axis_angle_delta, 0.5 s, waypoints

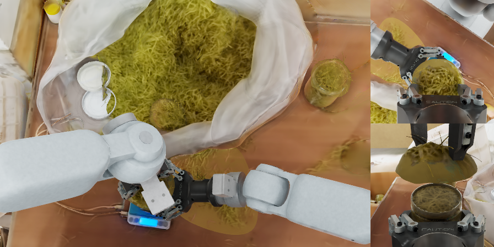R 313 86 85, -3 90 -43, 100 3 0, 84. L 313 69 191, 1 -1 -100, -58 82 -1, 73. Camera 133 -27 1250, 29 3 -96, 10 -100 0

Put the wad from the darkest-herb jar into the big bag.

right position: 0.1 -0.2 -0.4; rotation: -0.86 -0.51 -0.08 0.6; gripper: 10.1
left position: 3.8 1.4 0.2; rotation: 0.04 0.02 1.00 5.2; gripper: 7.2
